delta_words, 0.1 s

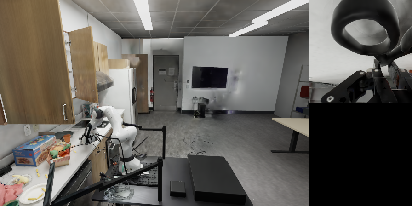R -876 865 1702, -62 65 44, -58 -1 -81, 19. Camera 887, 0 23 97, 100 0 0

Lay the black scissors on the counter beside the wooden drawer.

R right 2 near 2 tipaway 0 open 40
